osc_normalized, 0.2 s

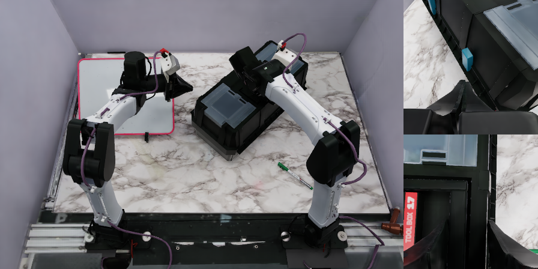R 417 -183 211, 59 -56 -58, -68 -74 3, 45. L 441 87 196, 28 -94 -17, -96 -29 2, 1. Camera -157 43 956, 48 0 -88, 0 -100 0

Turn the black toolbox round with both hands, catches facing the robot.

[0.000, 0.000, 0.000, 0.000, 0.000, 0.000, 0.26, -0.003, -0.012, -0.010, 0.000, 0.000, 0.000, 0.99]
